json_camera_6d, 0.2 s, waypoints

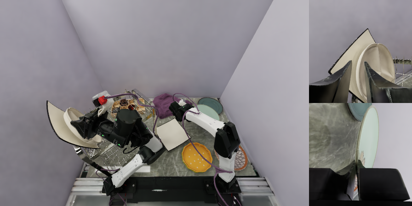R 296 91 831, 67 -11 74, 52 -63 -57, 6. L -269 60 409, -88 -46 9, 29 -40 87, 28. Camera 880, -3 -67 -74
{"right": {"position": [0.296, 0.091, 0.831], "rotation": [-0.528, -0.766, 0.367, 0.524, -0.634, -0.569], "gripper": 0.006}, "left": {"position": [-0.269, 0.060, 0.409], "rotation": [0.364, -0.794, -0.486, 0.290, -0.399, 0.870], "gripper": 0.028}}

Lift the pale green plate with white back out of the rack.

{"right": {"position": [0.358, 0.132, 0.868], "rotation": [-0.439, -0.726, 0.530, 0.340, -0.680, -0.650], "gripper": 0.000}, "left": {"position": [-0.260, 0.050, 0.407], "rotation": [0.419, -0.799, -0.430, 0.265, -0.346, 0.900], "gripper": 0.028}}
